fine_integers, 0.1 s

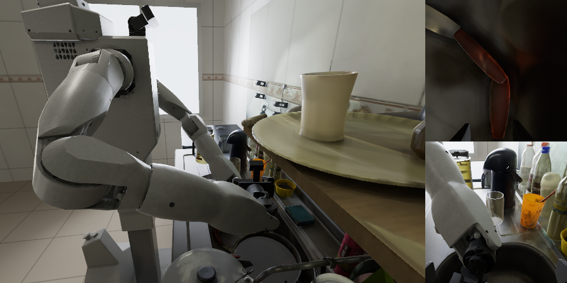R 482 -330 400, 13 99 -9, 99 -13 0, 89. L 416 -167 64, -29 -1 -96, -92 26 28, 32. Camera 260 -955 784, 13 93 -34, 99 -14 0
48168,-33005,40040,-13743,-12084,-12567,8907,41603,-16695,6384,17588,-23003,-2520,3221

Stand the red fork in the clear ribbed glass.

48174,-32995,40064,-13732,-12110,-12567,9000,41373,-16499,6212,17576,-22954,-2537,3341
